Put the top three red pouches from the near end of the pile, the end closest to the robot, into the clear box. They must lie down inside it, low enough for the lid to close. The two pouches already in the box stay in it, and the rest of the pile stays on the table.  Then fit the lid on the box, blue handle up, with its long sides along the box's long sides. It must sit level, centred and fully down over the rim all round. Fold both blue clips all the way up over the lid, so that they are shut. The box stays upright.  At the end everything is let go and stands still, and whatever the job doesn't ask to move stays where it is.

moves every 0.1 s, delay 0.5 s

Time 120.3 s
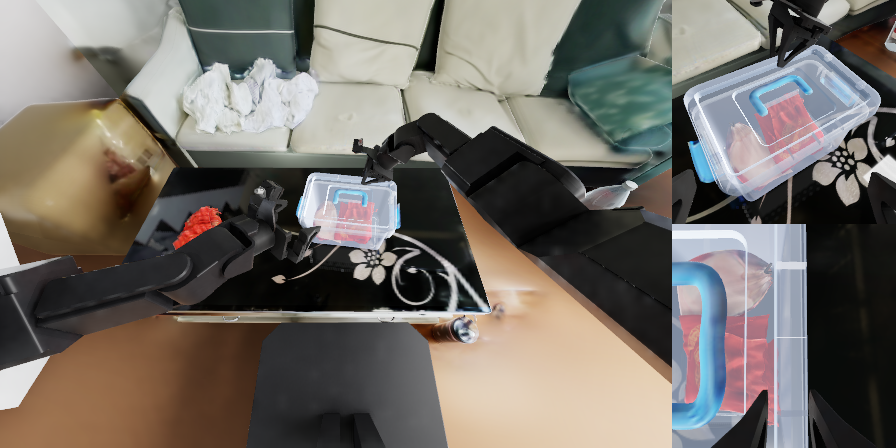C560 R519630367450587506513501599024e576562303 L480598314557547567577500436098e383560260

R502498502
R502498502
R502499501
hold
hold
R501501497504499499490
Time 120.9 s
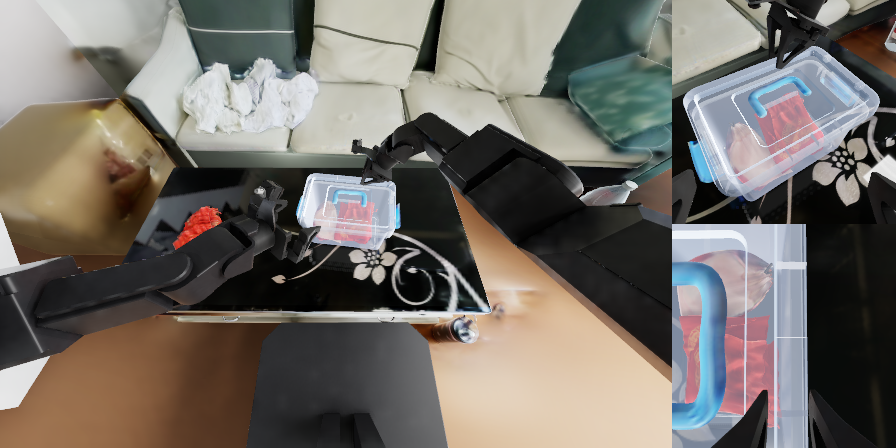C560 R519630367450587506513501599024e575561304 L480598314557547567577500436098e383560260

R501502494508499498490
R497508493507499501490
R497519489
R500520495
R501517498497501499490
R502518498496501499490
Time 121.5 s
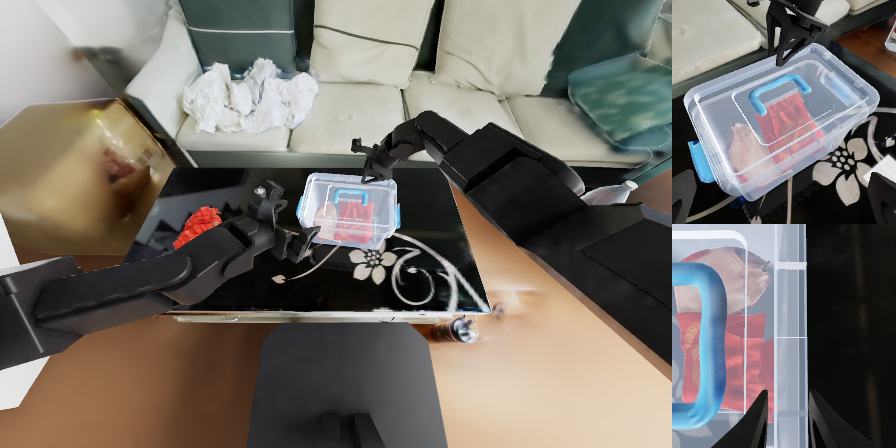C560 R519628368453587511512494599024e575561304 L480598314557547567577500436098e383560260

R499512501
R500508502498501499490
R500508501
R499509501498500500490
R499509501
